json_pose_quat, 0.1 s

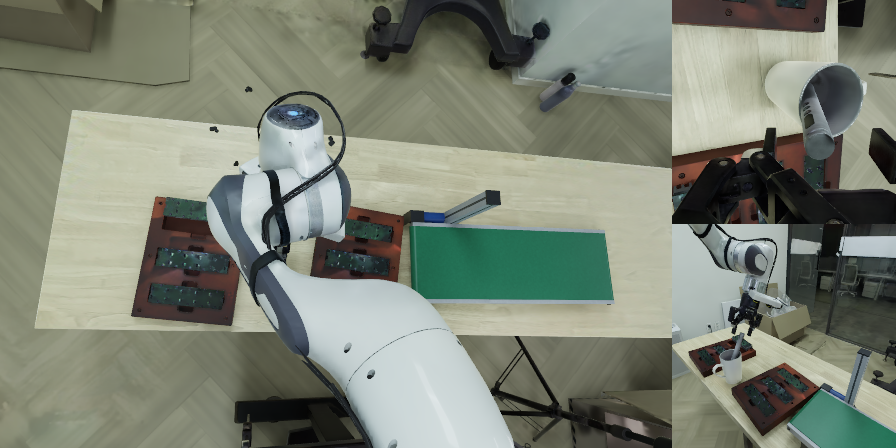R 560 166 200, -41 0 -91, -91 13 40, 71. Camera 454 204 1004, 20 -18 -96, -3 -98 18
{"arm": {"position": [0.560, 0.166, 0.200], "rotation": [0.155, 0.647, -0.734, -0.137], "gripper": 0.071}}

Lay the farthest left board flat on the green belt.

{"arm": {"position": [0.592, 0.184, 0.239], "rotation": [0.136, 0.647, -0.740, -0.125], "gripper": 0.076}}
